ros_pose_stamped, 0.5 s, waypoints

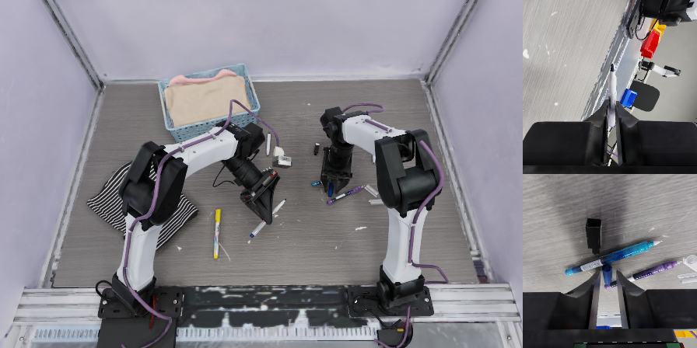R 320 -198 12, -3 0 -100, -19 -98 1, 25. L 186 -13 114, -57 -64 -51, -33 -39 86, 9. Camera -159 -9 949, 49 1 -87, 0 -100 -2
right_pose: {position: {x: 0.3199, y: -0.1982, z: 0.0125}, orientation: {x: 0.995, y: -0.098, z: -0.016, w: 0.001}}
right_gripper: {position: 0.0254}
left_pose: {position: {x: 0.1865, y: -0.0127, z: 0.1139}, orientation: {x: 0.814, y: -0.303, z: -0.179, w: 0.462}}
left_gripper: {position: 0.0092}

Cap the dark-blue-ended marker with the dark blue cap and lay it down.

right_pose: {position: {x: 0.3246, y: -0.1977, z: 0.0040}, orientation: {x: 0.995, y: -0.104, z: -0.004, w: 0.000}}
right_gripper: {position: 0.0000}
left_pose: {position: {x: 0.1865, y: -0.0127, z: 0.1139}, orientation: {x: 0.814, y: -0.304, z: -0.179, w: 0.462}}
left_gripper: {position: 0.0000}
